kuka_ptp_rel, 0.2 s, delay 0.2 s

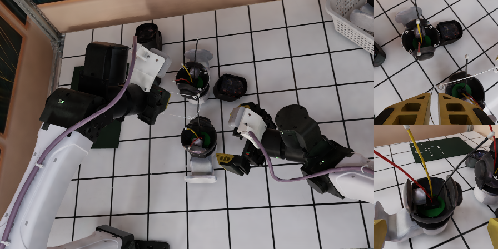R joints 46 94 42 29 -26 -11, 260 62 136, 27 90 -35, 96 -29 1, 92. L joints -14 75 76 -56 10 10, 313 194 236, 49 -30 -82, -48 -88 3, 4. Camera -10 -20 877, 36 22 -91, 8 -98 -20

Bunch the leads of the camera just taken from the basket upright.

R: PTP_REL {A1 -0.42, A2 0.66, A3 -0.77, A4 2.65, A5 -0.46, A6 0.98}
R: GRIP(92.2)
L: PTP_REL {A1 -1.38, A2 -0.02, A3 -0.23, A4 0.25, A5 -0.75, A6 -1.18}
L: GRIP(0.0)
